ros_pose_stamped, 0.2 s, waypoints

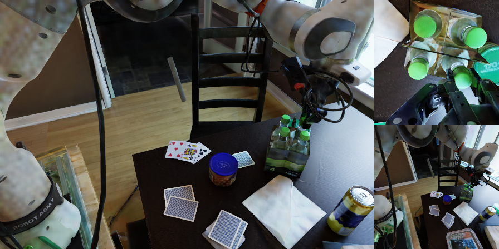R 722 -119 161, -3 1 -100, 63 77 -2, 26. Camera 149 -400 623, 38 66 -65, 85 -53 -3
pose: {position: {x: 0.7222, y: -0.1195, z: 0.1610}, orientation: {x: -0.336, y: -0.942, z: 0.003, w: 0.018}}
gripper: {position: 0.0256}

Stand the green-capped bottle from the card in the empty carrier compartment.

pose: {position: {x: 0.7264, y: -0.1199, z: 0.1550}, orientation: {x: -0.335, y: -0.942, z: 0.000, w: 0.010}}
gripper: {position: 0.0086}
